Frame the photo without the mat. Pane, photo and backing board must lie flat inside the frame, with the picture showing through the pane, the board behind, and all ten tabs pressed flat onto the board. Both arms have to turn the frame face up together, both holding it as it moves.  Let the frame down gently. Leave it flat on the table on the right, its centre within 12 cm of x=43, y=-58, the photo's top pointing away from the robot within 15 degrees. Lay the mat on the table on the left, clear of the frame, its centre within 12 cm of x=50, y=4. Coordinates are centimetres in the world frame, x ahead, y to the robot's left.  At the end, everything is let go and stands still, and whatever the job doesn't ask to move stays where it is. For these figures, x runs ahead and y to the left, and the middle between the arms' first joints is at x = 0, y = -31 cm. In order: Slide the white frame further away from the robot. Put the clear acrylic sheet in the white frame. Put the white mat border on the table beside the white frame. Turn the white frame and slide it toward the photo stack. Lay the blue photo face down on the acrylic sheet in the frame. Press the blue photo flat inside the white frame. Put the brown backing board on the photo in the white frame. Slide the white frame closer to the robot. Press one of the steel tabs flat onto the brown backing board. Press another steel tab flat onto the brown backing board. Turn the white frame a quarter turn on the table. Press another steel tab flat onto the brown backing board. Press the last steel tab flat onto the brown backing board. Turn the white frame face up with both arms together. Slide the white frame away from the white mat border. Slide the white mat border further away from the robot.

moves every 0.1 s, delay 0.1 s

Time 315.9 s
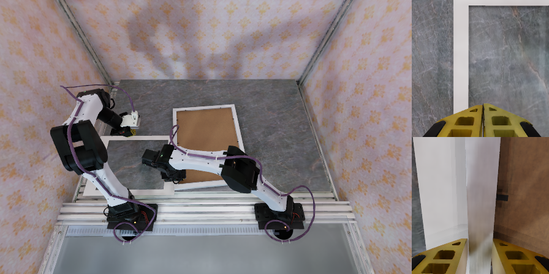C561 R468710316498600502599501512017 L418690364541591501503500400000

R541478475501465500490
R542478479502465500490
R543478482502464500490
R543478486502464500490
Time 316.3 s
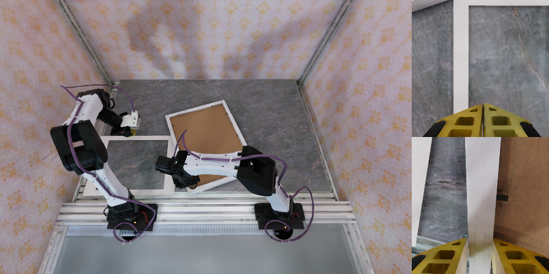C561 R482709310499600501593501536017 L418690364541591501503500400000

R543478490502463500490
R545478495502463500490
R546478499502464500490
R547479503502464500490
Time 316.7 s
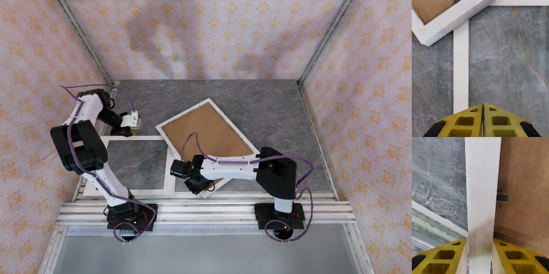C561 R496709306499600500580501561017 L418690364541591501503500400000

R548480507502464500490
R548482510503464499490
R547483512503463499490
R545483514503463499490
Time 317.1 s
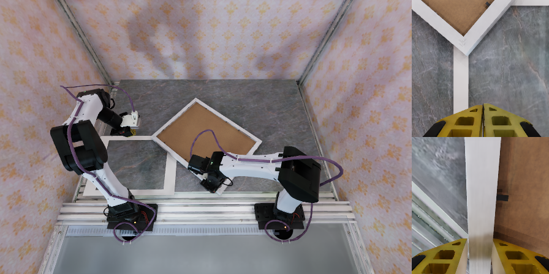C561 R510708308498600499561502579017 L418690364541591501503500400000

R545484516503462499490
R544484519503462499490
R543485521503461499490
R541485523502463499490
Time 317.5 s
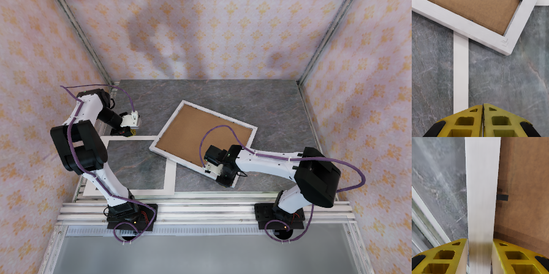C561 R524707315497600498539502592017 L418690364541591501503500400000

R539485523502464499490
R534485522502467499490
R530485519502470500490
R524487516501473500490
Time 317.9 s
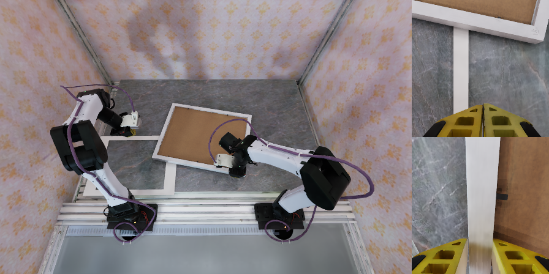C561 R536707326497600500516501599017 L418690364541591501503500400000

R520490515501476500490
R514493513502480500490
R511497512502483500490
R506502507501488499490
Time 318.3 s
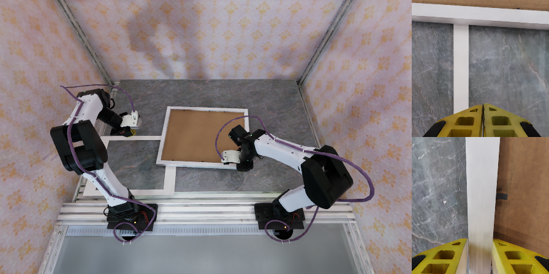C561 R542707331496600500504500600017 L418690364541591501503500400000

R503508503500491499490
R502505497499493498490 L500500503501499501500
R504501494498494498490 L499500505501498501500
R505498494498494497530 L511503493502495501500
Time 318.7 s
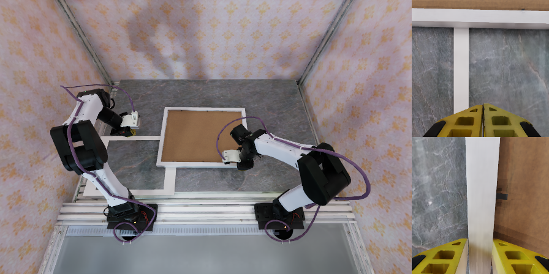C561 R542710333495600501501499600017 L418690364541591502503501400000

R505498493498494497530 L522506480502491501500
R507498491496495496524 L535507462502490501500
R512498483493496494500 L541502459504490501500
R513488483493497494500 L539501459504495500500
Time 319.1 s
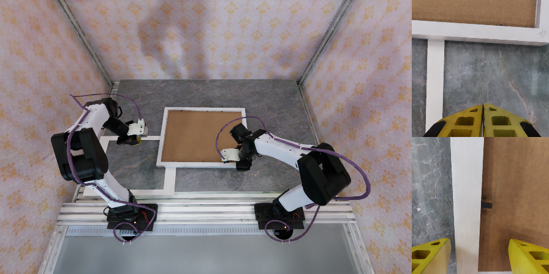C561 R540710335492600505498495600046 L426694353540591500507498400000

R511477485494497495500 L537503460503499499500
R511477485494498495500 L523502478
R511479485494498495500 L511500493502498499500
R513485482493498494500 L502497506503496499500
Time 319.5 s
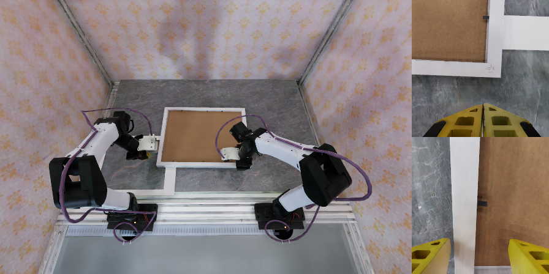C561 R539707336491599506497493600046 L437696339540592500505498400000

R514489480492498493500 L501497507503497499500
R513489481492498494500 L500497506503497499500
R513489482493498494500 L500497505502497499500
R512491483493498494500 L501497504502498499500
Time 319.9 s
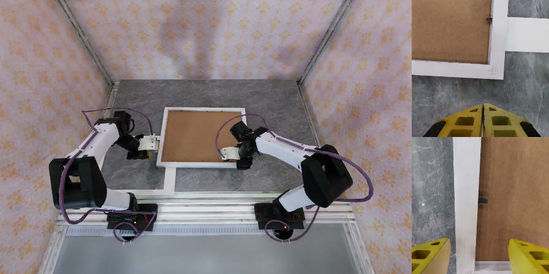C561 R540706336492599506497494600046 L437696340539592501506499400000

R512495482493499494500 L501497503
R512499483492499494500 L501497502
R511501484493500495500 L501498501
R508501488495500496500 L502499501
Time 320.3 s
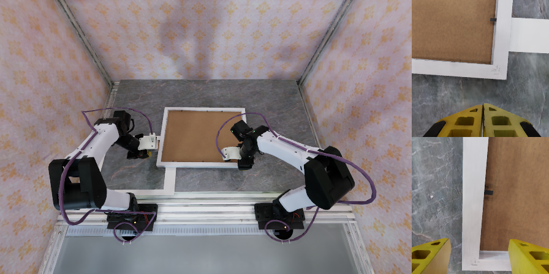C561 R541704334494600503496496600046 L437695340539592503507500400000

R505500492496500498500
R503500495
R501500498
hold
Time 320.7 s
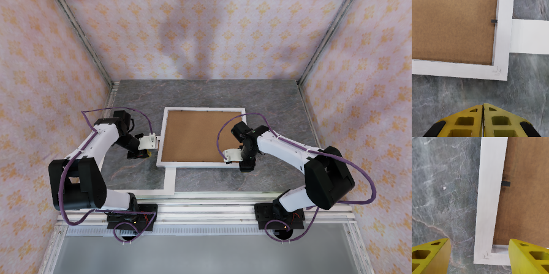C561 R543704331497600499495501600046 L438695341540592503508500400000

hold
hold
hold
R498497518498500510479 L504510514502503500500
R497495536496500520479 L509520529504505500500
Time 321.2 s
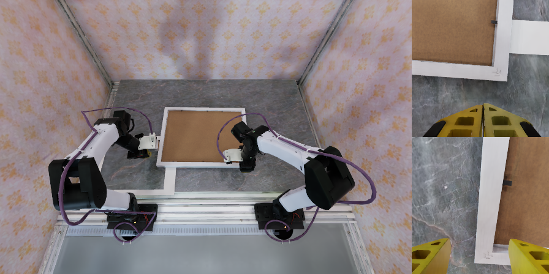C561 R543704332496600499495501600041 L438695341540592504508501400000

R502494557497501529463 L512530532502507500500
R505498565499500532474 L515533531499508500500
R508507561501500528491 L510520525500506500500
R510513558503501522500 L505508520502503500500
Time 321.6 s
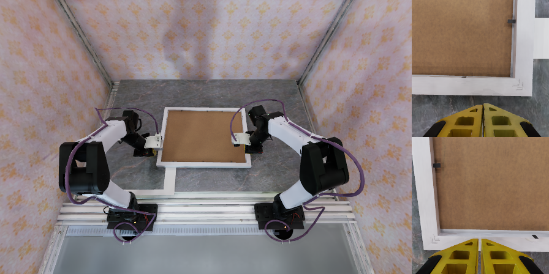C561 R550701352472596499504502600000 L442705347541591498501498400000

R502512537503499515500 L502500513503502500500
R496509520502498510500 L501500509
R491505508502497507500 L501500507
R491504505501498506500 L501500507
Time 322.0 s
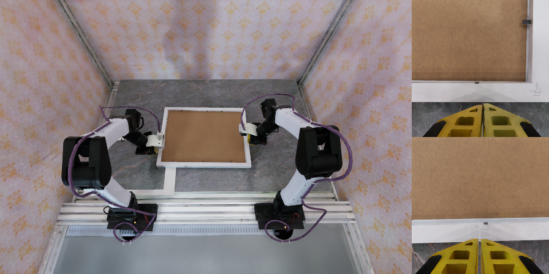C561 R553703360464593501505501600000 L442705349541591500501500400000

R493505505501499505500 L501500505
R493505505501500504500 L501502502
R495506504500500503500
R497505502
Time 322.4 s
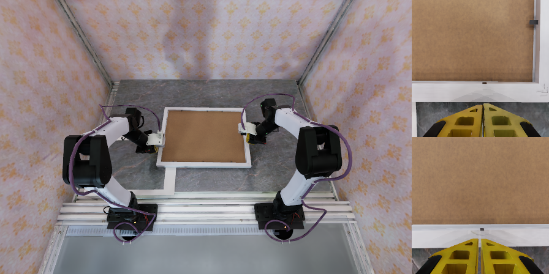C561 R552703361461592502504499600000 L442705350541591500500500400000

R498504500
hold
hold
hold
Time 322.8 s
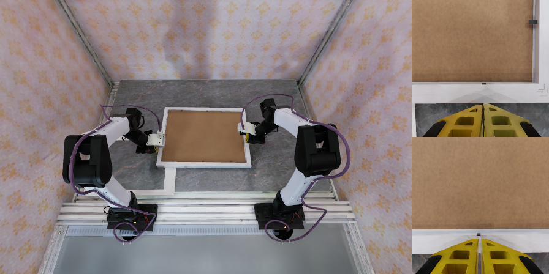C561 R551704362459591502504500600000 L442705350541591500500500400000

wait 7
R502503499 L507502500500499500500
R503505500 L515504501501498500500
R503506501500500500500 L513505499
R503507501 L507505496499498500500
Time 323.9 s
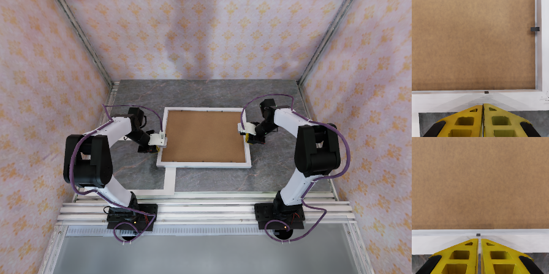C561 R551705362459591502504500600000 L445705351541591501497502400000

R502511500 L499506495498497500500
R502515498 L498506494498497500500
R502513498 L497512492497497500500
R502508500 L498517490496497500500
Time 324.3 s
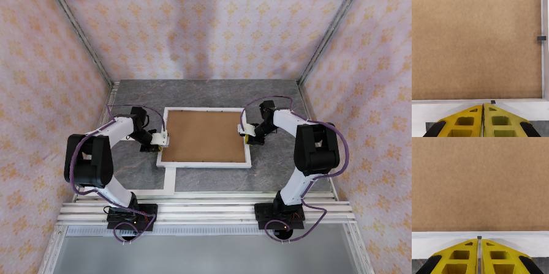C561 R551707361459591501504500600000 L446705353541591503497505400000

R502506500 L498516489495497500500
R502506499 L498513490496497500500
R502506498 L497508492497497500500
R502506498 L497507491496497500500
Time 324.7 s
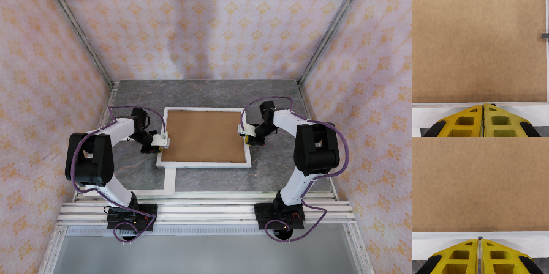C561 R551707361458591502504500600000 L446708352541591502497504400000

R503506499 L497507490496497500500
R503506499 L498507490496497500500
R503506499 L498507490496498501500
R503506499 L498507490496498501500
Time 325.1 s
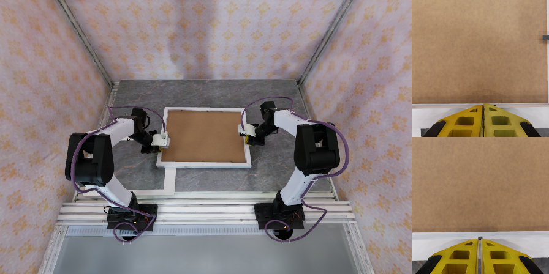C561 R551707361458591502505500600000 L447708352542591503498504400000

R503506499 L496507490496498502500
R503506499 L497507490497499502500
R503506499 L497507491497499502500
R503506499 L497507491496499502500
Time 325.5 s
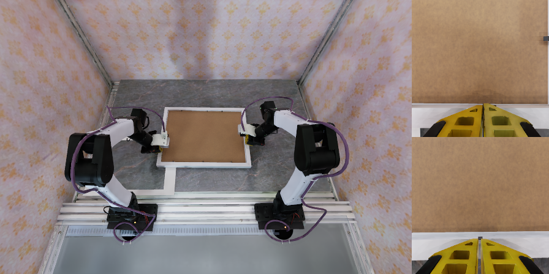C561 R551707361458591502505500600000 L447708352542591503499504400000

R503506499 L496507491496499502500
R503506499 L497507491496500502500
R502503498499500498500 L498503490496499502500
R501499498 L499500490495499502500
R496499499 L503500491496498502500
R491499501 L508500492496498502500
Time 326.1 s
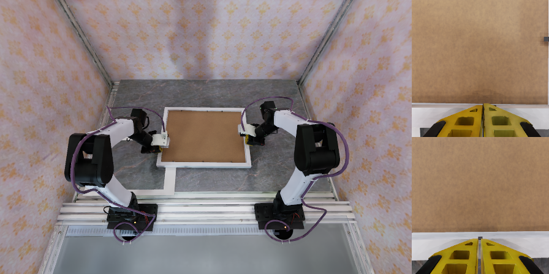C561 R551707361458591502505500600000 L447708352542591503500504400000

R487498502 L511500492497499502500
R483498502 L513500491497500502500
R480498501 L513500490496500502500
R478498501 L513500488496500502500
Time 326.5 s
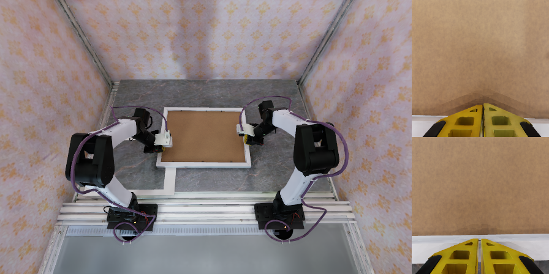C561 R549707361459591502504500600000 L450708353542591504500504400000

R484499500500500500500 L508499489496501502500
R491498500500500500500 L502498493498501502500
R506496502 L491497495
R515496502 L484496496
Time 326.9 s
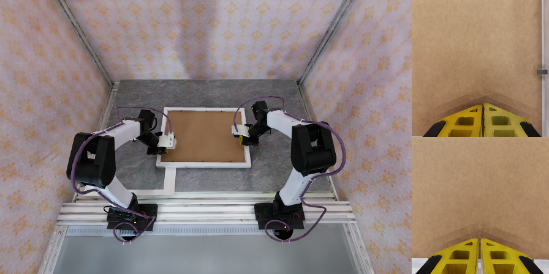C561 R544708361459591501502500600000 L453708351542591501499502400000

R514496503 L485497498
R510497504501501500500 L488497500500500502500
R507505500 L492504497
R508513497 L493511495
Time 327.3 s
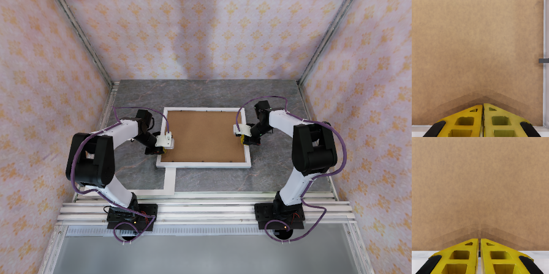C561 R546707362458591502503499600000 L451709351542591501500501400000

R507513495 L494510494
R508511494498502497500 L494508495499500503500
R508508495498502495500 L494506495499500504500
R508507495497502494500 L495506495499500505500
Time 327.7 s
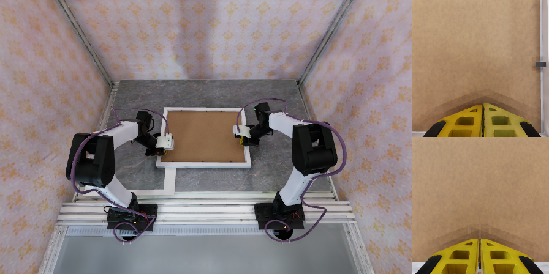C561 R544709361454589503502498600000 L452709350544590501500501400000

R507507495497502494500 L496506495499501505500
R506506495497502494500 L497506496499500505500
R508507492496502494500 L496506493498500505500
R509507489494502493500 L495507490496501505500
R511493491494501493500 L493494490496502505500
R512480492494500493500 L491481491496503505500
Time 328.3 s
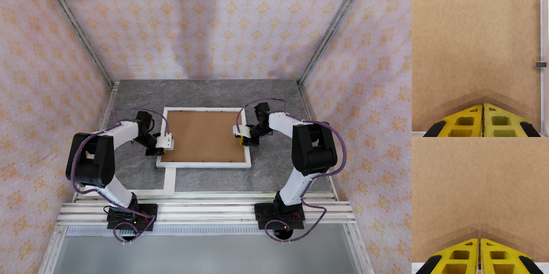C561 R544709361454589503502498600000 L452709350544590501500501400000

R522478496496501494500 L482479496498502505500
R529480501499502495500 L473479505502500504500
R525485501500502496500 L476483508504500504500
R517486501501501497500 L483485506504501504500
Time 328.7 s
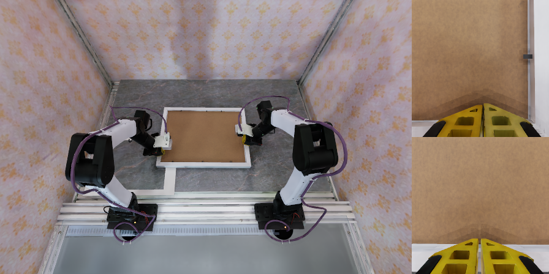C561 R549707361457590500504502600000 L449707349544590498500497400000

R507485501502499497500 L489488503503502505500
R505485502502499498500 L490488503503502505500
R504485502502499498500 L490488503503502505500
R504485502502499498500 L490488503503501505500
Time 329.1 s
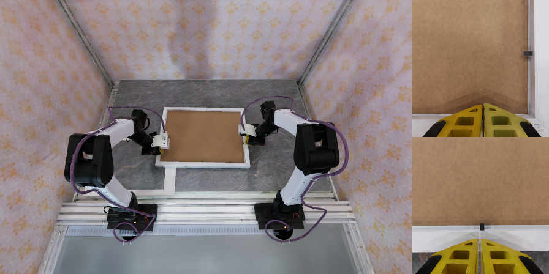C561 R551707361458591500504502600000 L448707349544590498500498400000

R503487501502499498500 L492490503503501504500
R502490499 L496493502502501502500
R502494499 L499497501
R501498500
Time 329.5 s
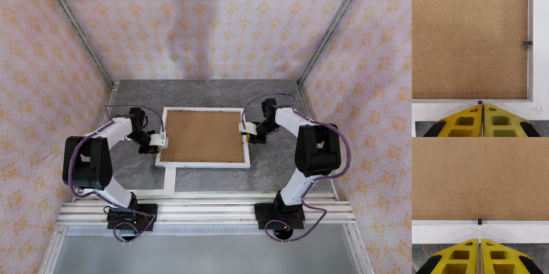C561 R552703361459591501503501600000 L445704350540592500499500400000

hold
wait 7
R496506503501500500500 L499505503
R493511505502501501500 L497510505502500499500
R494512505 L497511505
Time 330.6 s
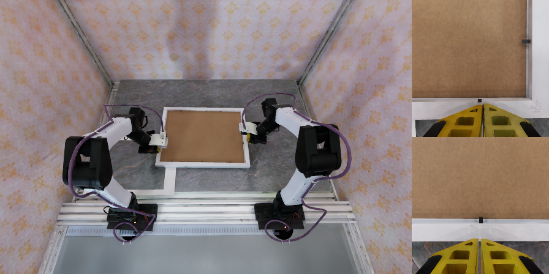C561 R552703361460591501503500600000 L445704350540592500499500400000

R495513503 L499511504
R496519497498501500500 L501517500499501500500
R497524494496501500500 L501522496
R497522493496501500500 L501522495497500500500
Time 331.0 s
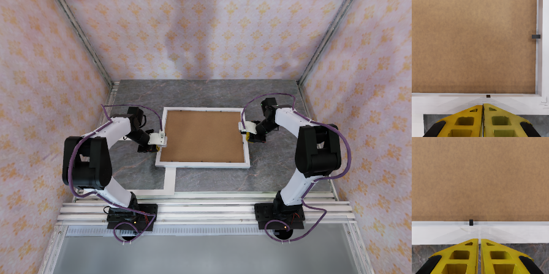C561 R551704363459591504503497600000 L444704352540592503499503400000

R498520494496501500500 L501519494497500500500
R498516495497501500500 L501515494
R498515496497501500500 L501514494
R498515495497501500500 L501514493497500500500
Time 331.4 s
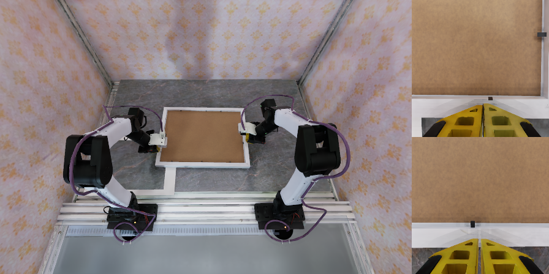C561 R551705363459591504503497600000 L444706352540592503499503400000

R498515494496501500500 L501514493497500500500
R498513495496501500500 L501512494497500500500
R498507498 L501508496
R499503499 L501508496
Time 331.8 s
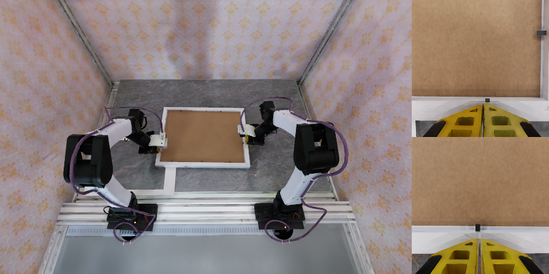C561 R551708362459591502503499600000 L444707351540591502500502400000

R499503499 L501508496
R499503499 L500508497
R499503499 L500508497
R499503498 L500508497
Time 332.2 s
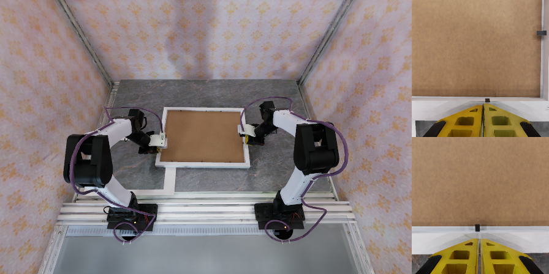C561 R551708362459591502504500600000 L444707351541591502500502400000

R499503498 L500508497
R499503498 L500508496
R499503498 L500508496
R499503498 L500508496
R499503498 L499508496
R498501497 L501504496
R497499497499501500500 L502500496497499500500
R492499498 L506500497
R488498499 L511500498
R485498500 L515500498
R486498499 L518500498
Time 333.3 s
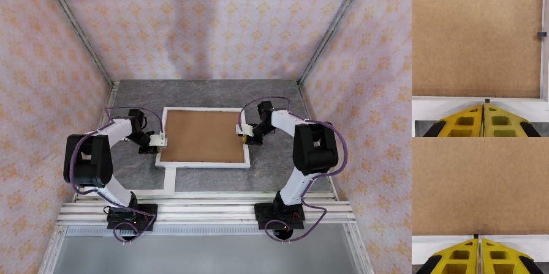C561 R548708362459591502504499600000 L444707351540591502501502400000

R487498499 L521500497
R485497499 L522500497
R488497499500498500500 L515500496499501499500
R495496499 L508500496499501499500
